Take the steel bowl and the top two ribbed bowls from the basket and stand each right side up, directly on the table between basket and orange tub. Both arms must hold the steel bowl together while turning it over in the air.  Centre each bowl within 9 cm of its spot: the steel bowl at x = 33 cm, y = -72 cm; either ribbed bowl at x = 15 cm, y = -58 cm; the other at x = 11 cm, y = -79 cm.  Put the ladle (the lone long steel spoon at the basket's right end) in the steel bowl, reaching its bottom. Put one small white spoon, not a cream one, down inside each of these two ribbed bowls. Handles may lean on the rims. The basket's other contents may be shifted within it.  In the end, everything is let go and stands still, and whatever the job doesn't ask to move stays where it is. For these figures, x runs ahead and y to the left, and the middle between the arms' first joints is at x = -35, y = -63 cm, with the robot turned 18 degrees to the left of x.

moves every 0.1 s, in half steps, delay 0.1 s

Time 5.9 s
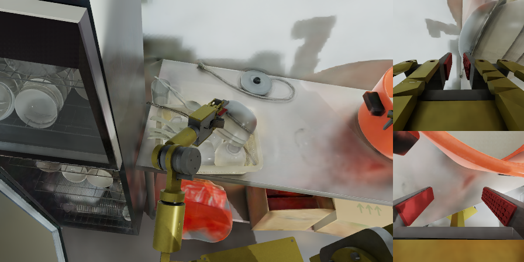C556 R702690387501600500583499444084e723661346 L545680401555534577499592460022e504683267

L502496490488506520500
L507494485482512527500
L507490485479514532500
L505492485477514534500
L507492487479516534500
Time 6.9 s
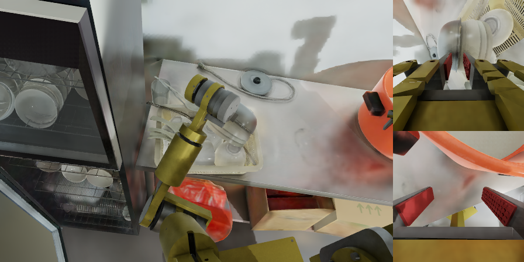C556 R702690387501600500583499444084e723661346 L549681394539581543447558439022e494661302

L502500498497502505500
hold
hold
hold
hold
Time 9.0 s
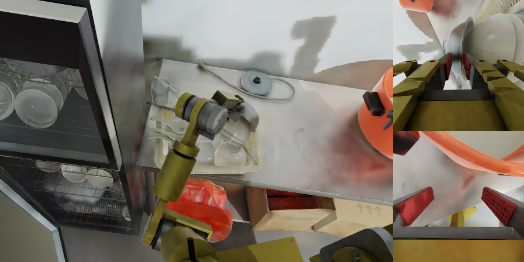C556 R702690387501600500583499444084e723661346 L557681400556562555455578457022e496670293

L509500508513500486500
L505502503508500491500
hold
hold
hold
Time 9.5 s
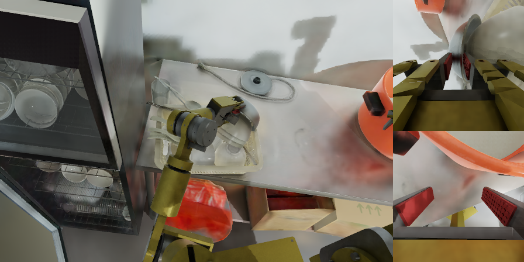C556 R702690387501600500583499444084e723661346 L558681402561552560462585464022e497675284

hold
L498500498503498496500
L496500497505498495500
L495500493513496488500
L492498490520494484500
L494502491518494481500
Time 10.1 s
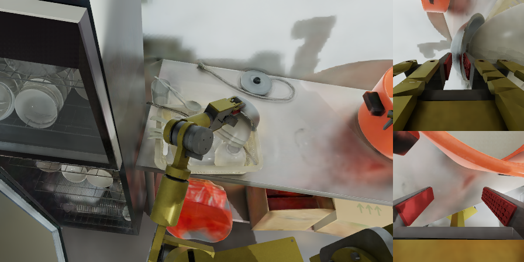C556 R702690387501600500583499444084e723661346 L558680401563543565468590471022e498678278

L498502498518496481500
L509504508518498481492
L514506513518500481492
L510504510513500486481
L505504507508500491488
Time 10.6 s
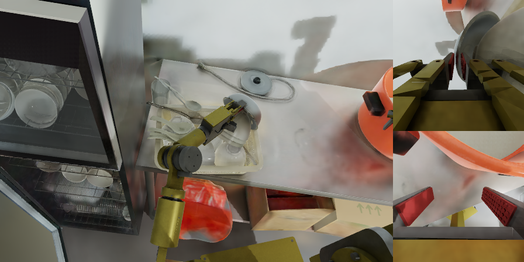C556 R702690387501600500583499444084e723661346 L559678402567519572484598489011e501683266

L504502503503500495492
L500502500499498496492
L500502500498498498492
hold
hold
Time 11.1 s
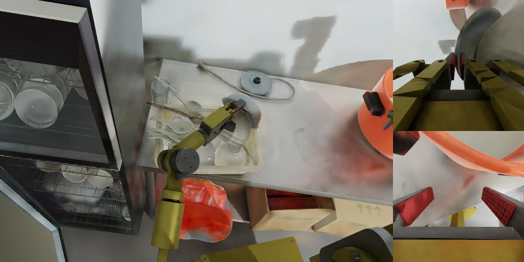C556 R702690387501600500583499444084e723661346 L559678404566515573487599492008e502684265

hold
R485496511506498501500 L502498500
R469492520512494502500 L502496500
R434482546523488507489 L504490503
R402474568534484511489 L505484507
R385470583540480512482 L509476508
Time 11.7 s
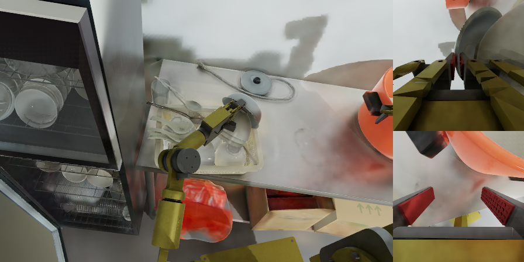C556 R692687395496599513586510450078e721661347 L559678404566515573487599491008e502684266

R379470592541478510492e488494510 L510472510
R378470589541480510488 L510466510500502492493
R379470583541480510492 L508460512499502485493
R380470576543480509486 L505452513498502479493
R386472571543482509493 L503448513497502473493
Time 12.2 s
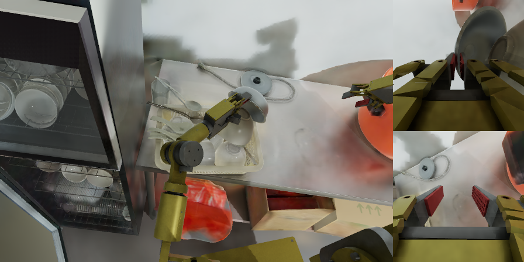C556 R660678420480585549591535476054e717661348 L563669406569511572495599489008e503683270

R390478559545482507492 L501444515497502467493
R395480552548486504500 L501442515497502463493
R404488529553488501500 L501444515497504463493
R410492512555490499500 L501444515497506463493
R426498483556490497500 L503442515497506463493
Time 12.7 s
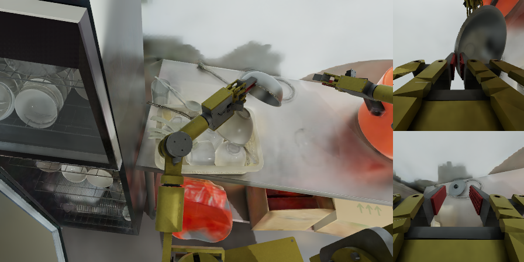C556 R631671434468552579590542508045e716669339 L564654409571490569527595486008e507681275

R441496461556492497500e503568395 L505444515497506463493
R463484441556492497500e512566380 L507446518497508463492
R478472430555492499500 L506446520497510463492
R495454425555492499500 L508446520497512465492e513482535
R503436425554492497500 L511448518497512465492e511480537
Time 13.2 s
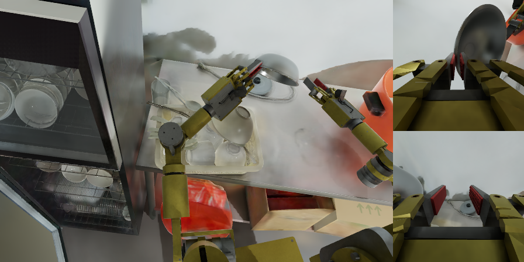C556 R619663422462504592589529535045e720683316 L566640414569467564557580479008e514678282

R494432442542494496500e518512453 L511452518497512465492
R483436456531496496500e492512462 L511454518497512467492
R475448472514500501500 L509460516499510473492
R462462484504500501500 L507466514500508478492
R470470488 L504478509499506484492e496488518
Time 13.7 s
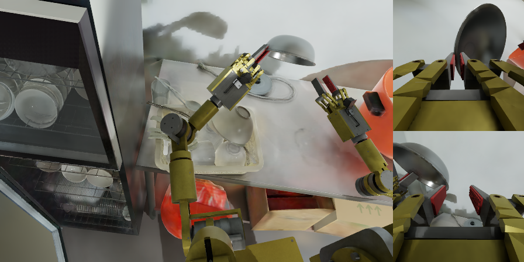C556 R615647409458479588588515546045e722686306 L568629418564449558574560470008e518673291

R486476491e468508469 L501486506500502492492e486494509
R495488495e480508469 L500496502
hold
hold
hold
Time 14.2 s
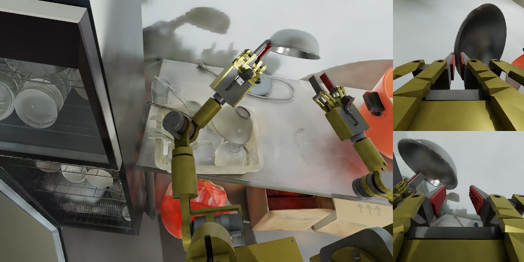C556 R611644408458479588587516546045e714687303 L569626419562446557577555468008e518672293

R493494507499504496500
R487490512497506493500
R482472519496512491500
R479456524495518487500e401490494
R476460530496512491495e416486509
R477472534497508495495
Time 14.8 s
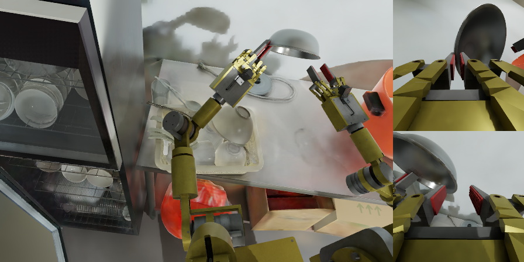C556 R608637412465485592593508536044e701686303 L569626419562446557577555468008e518672293

R482484537498504498490
R484488538500500502494e492484547
R489494534500500500462e504486552
R490494529502500498467
R495496515502500500479
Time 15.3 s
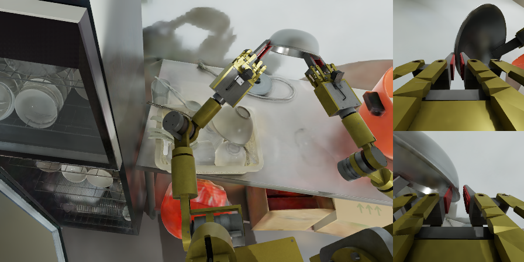C556 R604634422468486594594507534016e694682312 L569626419562446557577555468008e518672293

R500498502500500502490
R500498498500500502491
R500498498500500502491e509496516
Re509496516
hold
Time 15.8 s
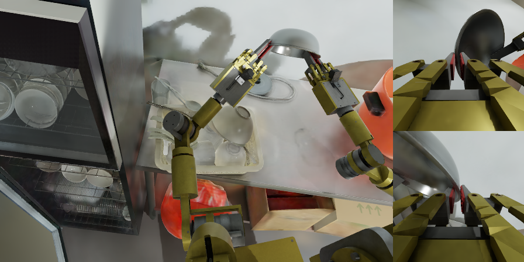C556 R604635423468487594594507533010e694681314 L569626418562445556577555468008e518672294

hold
hold
R500506500494504501491 L501504506494504499492
R502510500489508502491 L502508513490508500492
R500520502479512504491 L503516523479514504492
R501530504468516506491e436478501 L503524533468518506492
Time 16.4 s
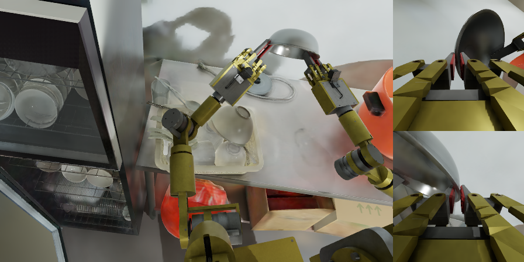C556 R604637423472492596595509529010e691680315 L569627421565449557576553462008e514670295

R499538504457518510491e428462524 L504532540459518510492
R497540505451518512491 L507538544452518513492
R495540503448514516491 L508542538450516516492
R498532502452512517491 L510542533449512518492e406428540
R503530496452508517491 L512544521449508520492
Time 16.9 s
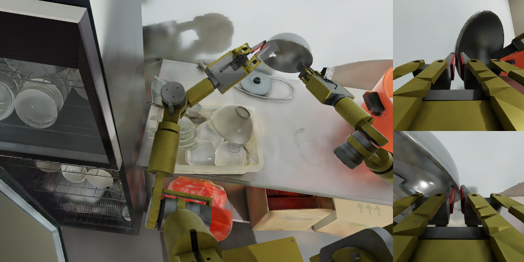C556 R605650424486533593596526505010e676668326 L571638432577483561563535430008e495659303

R506530493452506517491 L514544513449506520492
R511530488451504519491 L516544501451504521492
R516530481449502518491e508454549 L520542492451502521492e463404539
R520530471449498518490e512464539 L522544480451498521493e479410534
R525526468451496519490 L526542473451496519493
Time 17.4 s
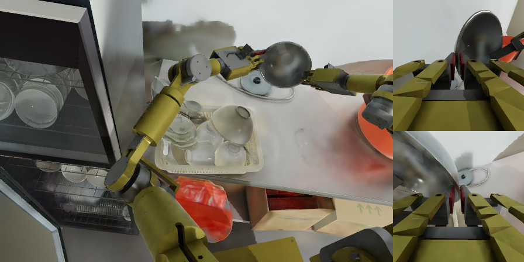C556 R607661418481571568591539485010e675653342 L576649433579525557557506418008e479635313

R531528457450494516490 L529544459449494518493
R533530450446492515490e527480530 L530542451449492518493
R538526444446492515490e539480537 L535540440450492516493e545478528
R546522442448490514490 L540540433450492514493e562504527
R548524436449488512490 L545540428449488512493
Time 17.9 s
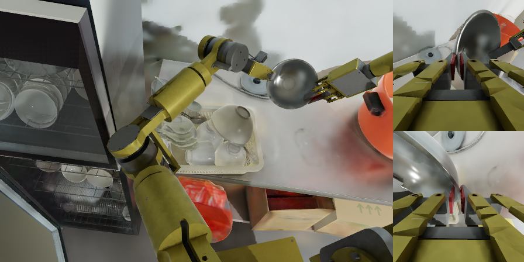C556 R616669404465591524587541472011e680648349 L584661420568561540565475428008e483619322

R551524431447488512490e548490526 L549540420449488512493
R545518442453490509490e555490530 L541532431458492508493e563506519
R541514457465494503490 L534526442466494505493e563526513
R526510471475496501490 L529518459477496501493
R516506483485498501490e538496516 L517510475487500502493
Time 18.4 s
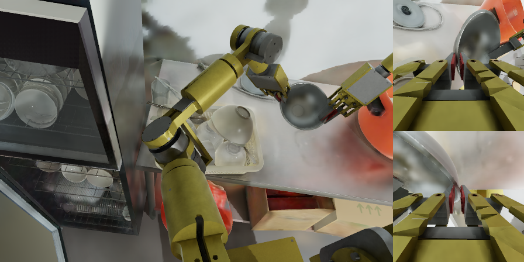C556 R626674388458589482587535466011e688646353 L593670403560578518574454451007e497619327

R507502493494500501490e534498513 L507506487e520514502
R508502502 L503502495e515516499
L503502496
hold
hold
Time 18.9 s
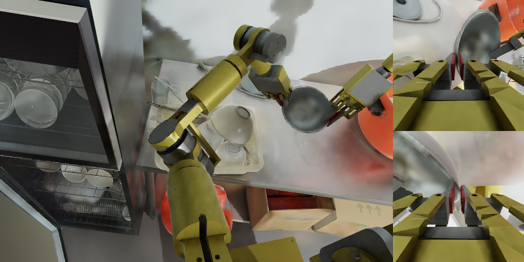C556 R628675386458588478588534466011e692645355 L594671401560579516575453453007e501620327

L500502498500502502518
L500502498500502502518
L502500498500502500516
hold
hold
hold
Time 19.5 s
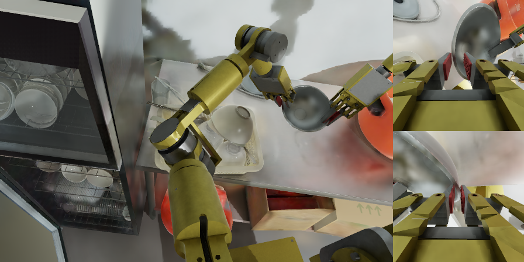C556 R628675387457588479587533464011e693647354 L595671400559579514574453452023e500621327

hold
R502504500 L492492498
R504506501 L484482497
R516522511498520502490 L470476498512500502506e474530487
R528538522497542504490e554556476 L459474500522500502506e458550477
R533544527496556507490e561572461 L450494504538500504517
R537546528495564505490 L443512511554500507515
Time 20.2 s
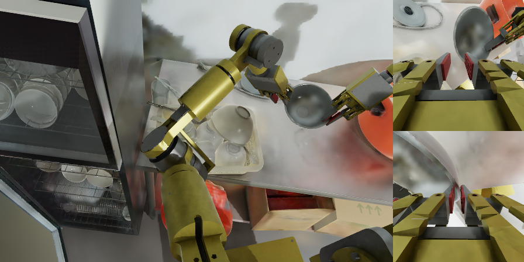C556 R632680391452587488576535446011e698653351 L588666400558578524574461446029e495627323

R533544529494566507490 L442522506557500510523
R529544528496566507490 L442522504555500509515e448610416
R531544527494568507490 L444522505553502509522e467618403
R529544526494566507490e516556430 L448522506552500506515
R525554540496564511490e521550429 L456534503544500507516
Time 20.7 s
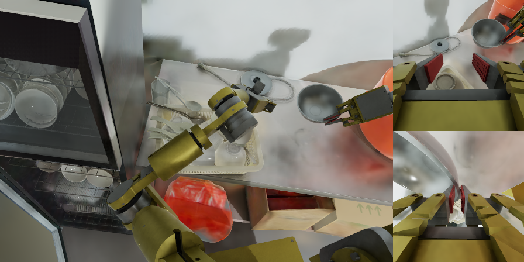C556 R641691400448584517526535410011e702671333 L573670404553559561576499435059e479651303

R524566552495564513490 L465544499533500507509
R523578550494564521490 L480550500520498504505
R519584545494562527490 L490556498511498504500e519548449
R521584529496550522490e520534412 L494538499507500504500e519534465
R515576515496536518490e534526431 L498526500
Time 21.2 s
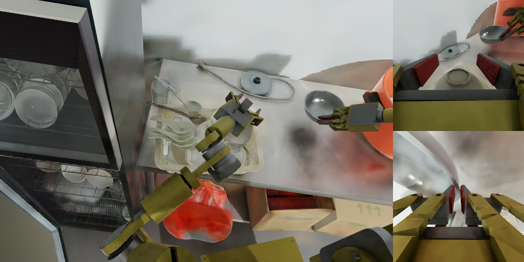C556 R647711414453575547460529413010e702683310 L567681404550545574576519437070e477667285

R511564504498518508490 L498512502
R504550499 L500504500
R500532498e539504498
R502522500e548504506
R504512501
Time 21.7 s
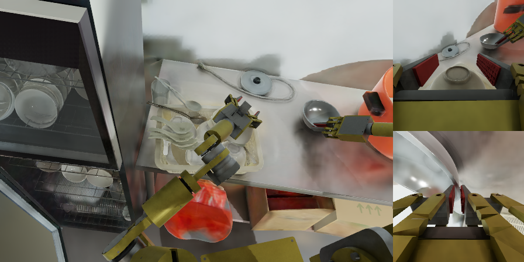C556 R648721416454573551452528417010e708686302 L567681405550544574576519438070e478668283

hold
hold
hold
R500502498498500500525 L500506502502498500500
R500502498500500500525 L499510504
R500498500500500500523 L501522506504500499500
